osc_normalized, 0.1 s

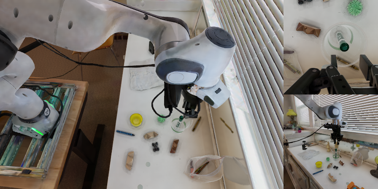R 659 -5 181, -1 1 -100, -2 100 1, 40. Camera 519 -329 764, -5 55 -83, 100 8 0

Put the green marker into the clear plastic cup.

[0.000, 0.000, 0.000, 0.000, 0.000, 0.000, 0.10]
